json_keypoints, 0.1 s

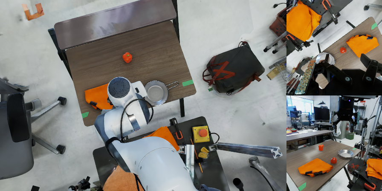R 467 97 242, -2 0 -100, 56 83 -1, 88. Camera 293 68 1334, 18 -5 -98, -26 -97 0
{"arm": {"points": [469.7, 96.5, 362.4, 436.5, 52.1, 242.9, 497.4, 141.8, 241.9]}}

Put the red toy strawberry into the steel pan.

{"arm": {"points": [514.7, 90.9, 286.8, 477.6, 50.9, 167.0, 550.4, 131.2, 166.6]}}
